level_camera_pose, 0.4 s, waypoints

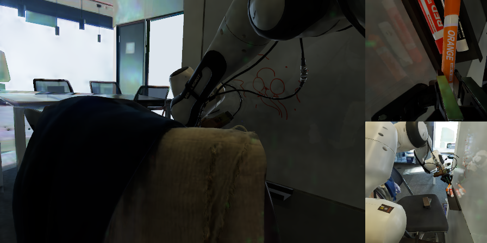R 110 265 908, 35 87 34, -85 45 -28, 16. Camera 439, 1 15 99, 100 -5 0
R527566477535587534415545472016

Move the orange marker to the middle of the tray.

R540566458532590531413514548000
